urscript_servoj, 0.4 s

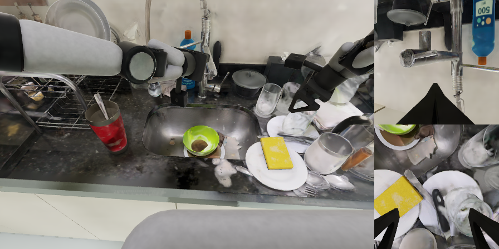R joints -51 76 -43 -120 41 57 -38, 493 -265 178, 27 23 -94, 78 -63 7, 80. L joints -88 51 -93 -111 -87 4 -22, 556 30 268, 81 -42 -41, 46 89 1, 0. Torso joints 699. Base. Camera 62 60 529, 69 1 -72, 0 -100 -1
servoj([-0.8891, 1.3278, -0.7514, -2.0918, 0.7094, 0.9913, -0.6683]) # right
rq_move(28) # right
servoj([-1.5433, 0.8848, -1.6158, -1.9412, -1.5116, 0.0664, -0.3859]) # left
rq_move(255) # left
set_torso([0.699])
set_base([0.000, 0.000, 0.0000])

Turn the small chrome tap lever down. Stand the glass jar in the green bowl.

servoj([-0.8829, 1.3622, -0.7148, -1.9839, 0.7359, 0.9557, -0.7240]) # right
rq_move(0) # right
servoj([-1.5350, 0.8484, -1.5977, -1.9113, -1.5087, 0.0465, -0.3734]) # left
set_base([0.000, 0.000, -0.0025])
